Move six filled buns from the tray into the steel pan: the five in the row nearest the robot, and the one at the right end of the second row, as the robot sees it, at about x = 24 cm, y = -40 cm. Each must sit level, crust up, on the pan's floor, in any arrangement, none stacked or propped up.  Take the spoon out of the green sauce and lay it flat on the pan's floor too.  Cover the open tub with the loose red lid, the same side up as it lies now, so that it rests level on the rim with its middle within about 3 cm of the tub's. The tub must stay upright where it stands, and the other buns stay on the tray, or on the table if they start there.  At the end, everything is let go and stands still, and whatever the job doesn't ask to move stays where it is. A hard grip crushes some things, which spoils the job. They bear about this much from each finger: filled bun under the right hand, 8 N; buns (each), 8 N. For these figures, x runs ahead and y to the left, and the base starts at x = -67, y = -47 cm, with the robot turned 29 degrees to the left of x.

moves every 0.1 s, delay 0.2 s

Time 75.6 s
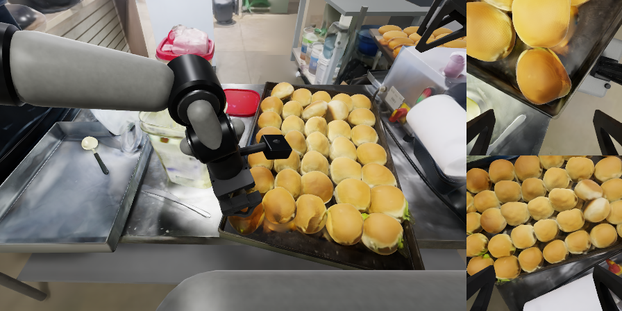C546 R589541364464591522550500586089e614512268 L505597315524597506528499404089e432509278

L510498501
L509498501
L505499500
L503499500
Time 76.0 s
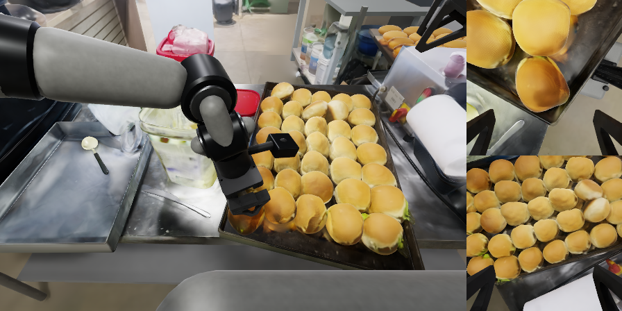C546 R589541364464591522550500586089e614512268 L508597315524597506529499404089e434509280

hold
L501498500
L501498499
L501498499
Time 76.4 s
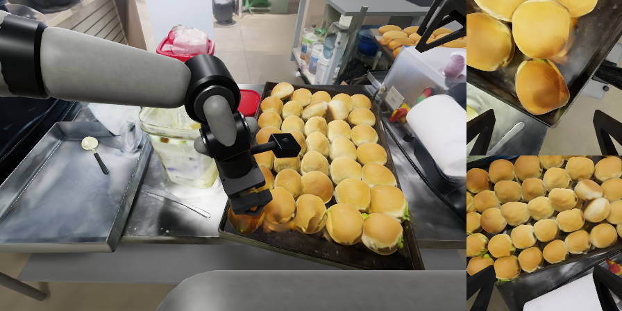C546 R589541364464591522550500586089e614512268 L509597316524597506529499404089e435509281

hold
hold
L503511503500492499495
L505523508500484499495
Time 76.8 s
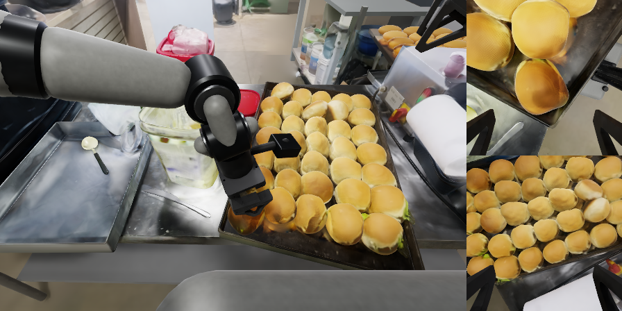C546 R589541364464591522550500586089e614512268 L509597315524597506529499404089e435510282

L506531507500486498495
L504535501499491499495
L502533499499496499495e511510512
L502532498499499499495e512506511
